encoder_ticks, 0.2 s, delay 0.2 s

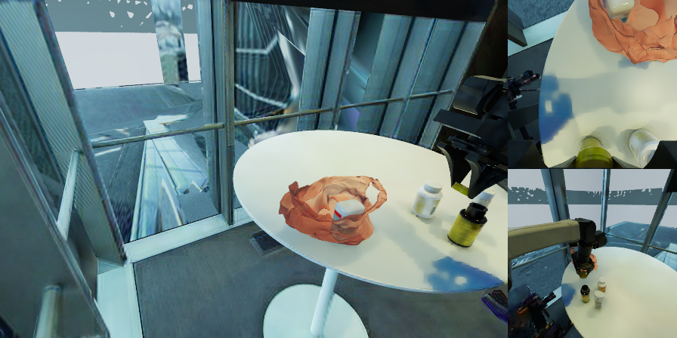R joints -6 124 126 -87 -22 -74, 418 -22 149, 10 37 -92, 93 -36 -5, 36. Camera 251 599 440, 76 -42 -49, -48 -88 2
1975,3464,3476,1054,1795,1206,36

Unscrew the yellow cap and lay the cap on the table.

2056,3585,3419,1204,1874,1136,25
